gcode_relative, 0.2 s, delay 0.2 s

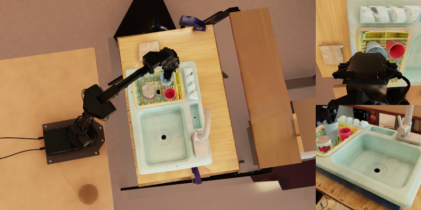R 344 155 124, -2 -7 -100, -5 -100 7, 28. Camera 249 -209 1381, 3 19 -98, 98 -19 -1

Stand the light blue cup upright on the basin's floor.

G91 G1 X0.1 Y-0.2 Z-0.1 A-0.1 B0.1 C-0.2 S12.9
